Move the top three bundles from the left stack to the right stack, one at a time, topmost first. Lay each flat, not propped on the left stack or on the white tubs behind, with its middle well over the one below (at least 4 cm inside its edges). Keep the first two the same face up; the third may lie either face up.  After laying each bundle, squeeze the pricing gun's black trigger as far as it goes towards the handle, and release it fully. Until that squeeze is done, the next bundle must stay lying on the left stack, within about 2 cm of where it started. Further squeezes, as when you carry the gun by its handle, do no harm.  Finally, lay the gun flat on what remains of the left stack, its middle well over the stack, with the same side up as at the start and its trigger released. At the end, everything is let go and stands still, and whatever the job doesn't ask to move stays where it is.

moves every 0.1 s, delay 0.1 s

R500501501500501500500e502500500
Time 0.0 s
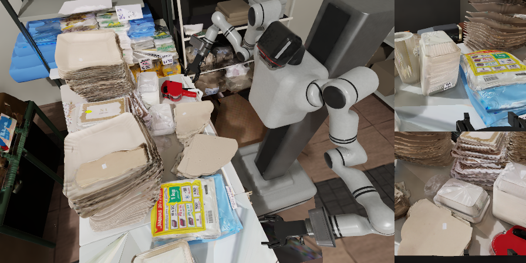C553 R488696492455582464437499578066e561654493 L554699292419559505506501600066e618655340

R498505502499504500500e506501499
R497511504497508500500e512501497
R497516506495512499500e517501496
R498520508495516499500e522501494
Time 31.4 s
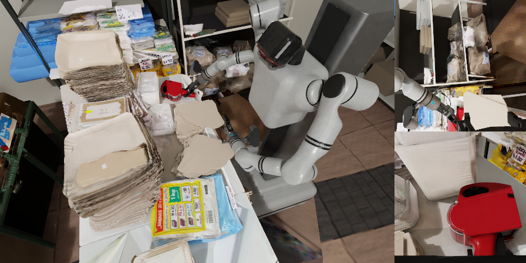C553 R480735506436577509515500599053e582652488 L533713428484537591507593463064e579649325

R500500500500500500460
R500500500500500500460
R500500500500500500460
R501500500500500500516
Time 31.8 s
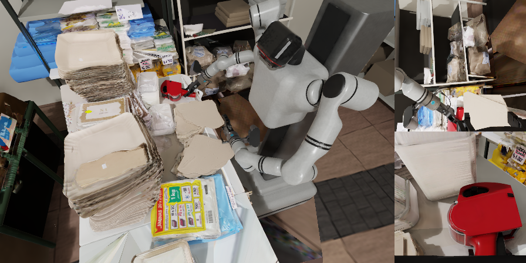C553 R480735506436577509515500599051e582652488 L533713428484537591507593463064e579649325

R501500500500500500516
R500500500500500500514
hold
hold
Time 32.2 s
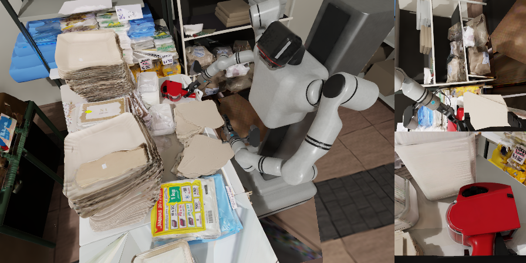C553 R480735506436577510515500599065e582652488 L533713428484537591507593463064e579649325

hold
L502501499e501500500
L508502497502499498500e507502499
L517503493505498496500e514503498
L522503488508495494500e521504497
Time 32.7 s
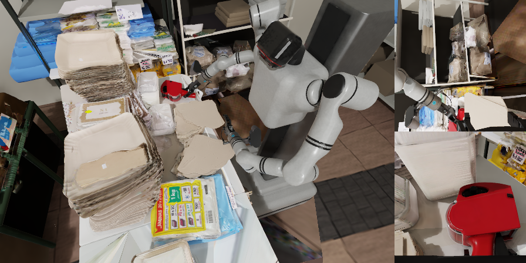C553 R480735506436577510515500599065e582652488 L535713427483535592508594466064e581649324

L523501483510492493500e527504497
L522498479512489494500e532504498
L518496474512485497500e535503500
L513495469511481499500e538502501
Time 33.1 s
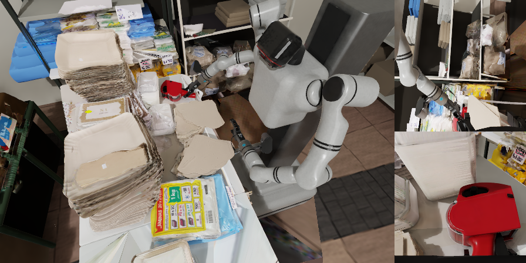C553 R480735506436577510515500599065e582652488 L544712420474522594516597482064e592651324

L508496461509478500500e538500503
L505498455506475502500e538499504
L505500450502474503500e537497506
L507503448498475503500e534496506
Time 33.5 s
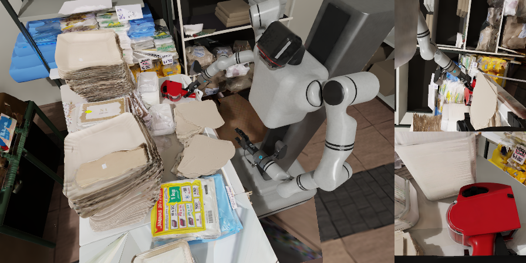C553 R480735506436577510515500599065e582652488 L547710403444510582515599498064e607651325

L510505449495477504500e529495507
L511505455494481503500e523496507
L510504466495486502500e517496506
L507503479497492500500e510498504
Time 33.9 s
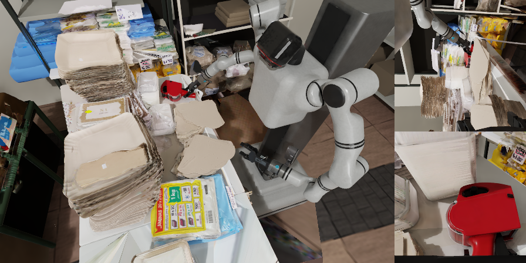C553 R480735506436577510515500599065e582652488 L550711384421511561510599494064e618649327

L503501493499497500500e505499501
hold
hold
hold
